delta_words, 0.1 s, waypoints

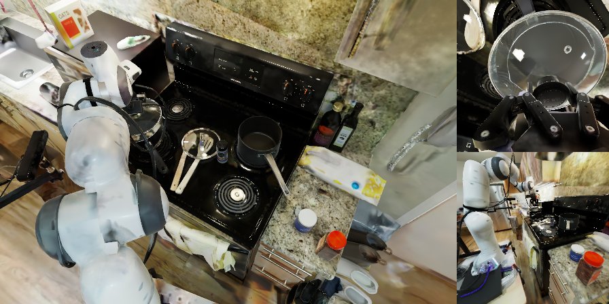R -370 734 700, -5 96 27, -99 0 -16, 55. Camera 990, 0 82 57, 100 1 0

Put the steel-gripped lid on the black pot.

R left 4 down 1 away 1 tipaway 0 close 41
